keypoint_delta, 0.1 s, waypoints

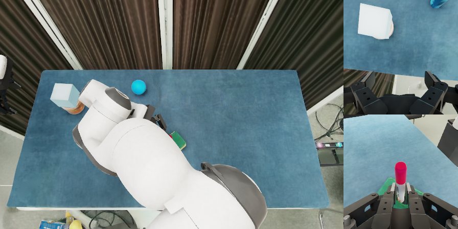R -32 787 224, 71 65 -29, -38 0 -93, 16. L -524 652 325, 2 100 0, 12 0 -99, 85. Camera 877, -1 93 38, 100 2 0

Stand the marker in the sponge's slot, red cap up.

R500500500512501531487500468 L500500500501500495499500504
